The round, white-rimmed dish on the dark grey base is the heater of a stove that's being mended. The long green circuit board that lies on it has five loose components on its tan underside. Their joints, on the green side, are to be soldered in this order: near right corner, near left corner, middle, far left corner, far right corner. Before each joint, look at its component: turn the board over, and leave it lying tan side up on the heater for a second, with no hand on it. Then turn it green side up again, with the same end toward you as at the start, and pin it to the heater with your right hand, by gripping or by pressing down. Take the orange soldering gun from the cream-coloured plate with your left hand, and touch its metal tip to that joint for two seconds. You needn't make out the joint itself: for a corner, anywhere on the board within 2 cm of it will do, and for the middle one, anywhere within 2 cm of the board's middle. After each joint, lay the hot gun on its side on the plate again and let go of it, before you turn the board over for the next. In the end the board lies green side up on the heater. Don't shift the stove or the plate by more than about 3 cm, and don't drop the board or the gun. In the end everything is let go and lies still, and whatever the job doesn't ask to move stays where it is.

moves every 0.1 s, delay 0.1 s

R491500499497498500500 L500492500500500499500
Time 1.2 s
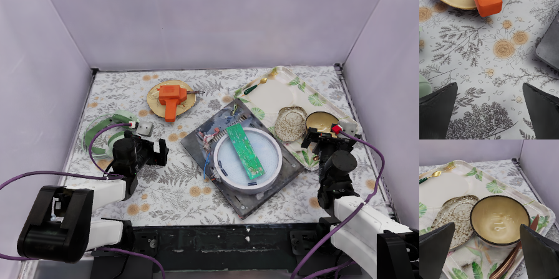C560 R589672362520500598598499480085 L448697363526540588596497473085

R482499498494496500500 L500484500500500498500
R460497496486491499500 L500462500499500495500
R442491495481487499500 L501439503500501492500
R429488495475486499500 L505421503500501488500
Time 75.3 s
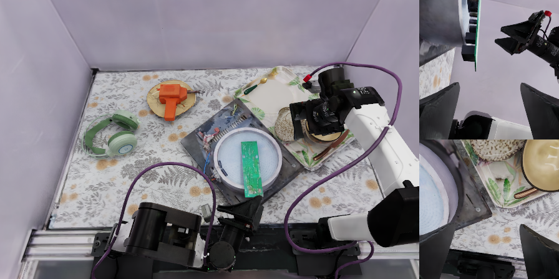C560 R573669354492591541599501516084 L531681305538500592481402508079

L495527502503501515500
L495527502503501515500
L495525502503501515500
L496520502502501513500
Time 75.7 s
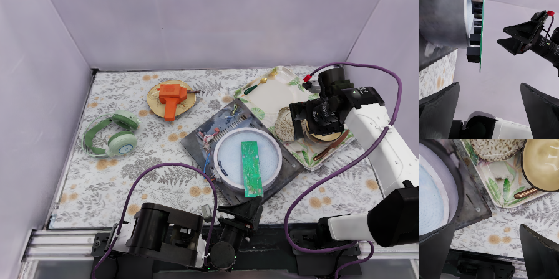C560 R573669354492591541599501516084 L530684306538501592484402508079

L497515501502501511500
L499512500502500509500
L499511499501500509500
L500510499501500508500
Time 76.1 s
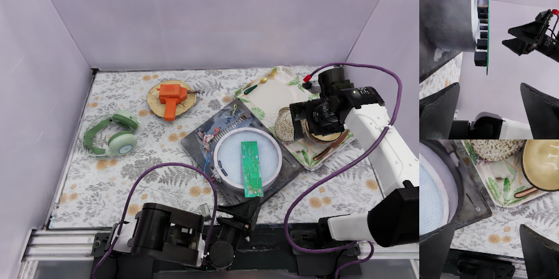C560 R573669354492591541599501516084 L530685306538502592488401507079

L500509499501500506500
L500504499
hold
hold
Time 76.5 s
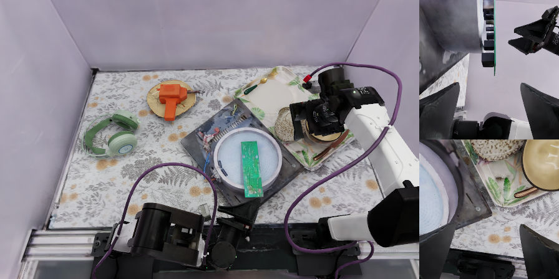C560 R573669354492591541599501516084 L530687306538503592494400506079

hold
hold
hold
L499500504500499500469
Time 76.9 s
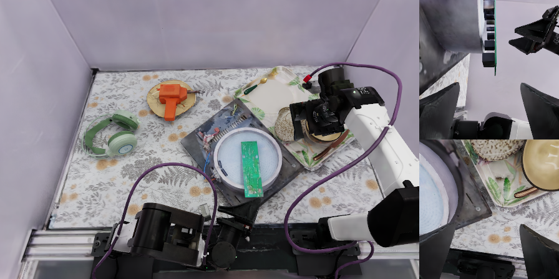C560 R573669354492591541599501516084 L530688306538503592494400506079

L499500507500499500469
L499500514499498500476
L498501520
L498501522499497500500
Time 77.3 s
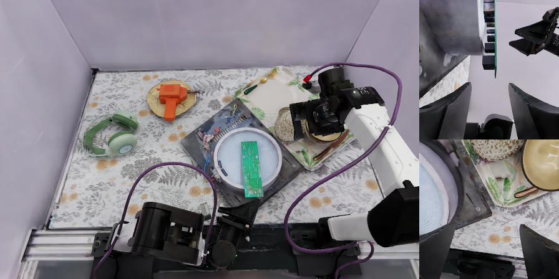C560 R573669354492591541599501516084 L529688309537504593496400506048

L498499519
L499498513
L500498509
L500497505
